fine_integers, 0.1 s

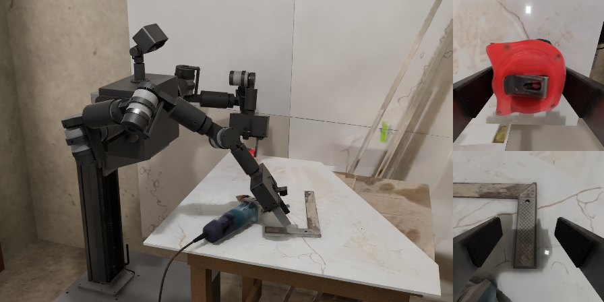R 625 -270 71, 54 15 -83, 28 -96 0, 66. L 335 255 57, 0 -20 -98, -100 -7 1, 69. Camera 946 -1679 806, -32 88 -34, 94 34 0
62497,-27035,7061,-29002,-4110,-8850,6587,33533,25493,5747,21869,-20326,2124,6916

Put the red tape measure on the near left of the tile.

63197,-26443,5174,-29026,-4081,-8820,6572,33497,25601,4092,21949,-20395,2157,4816
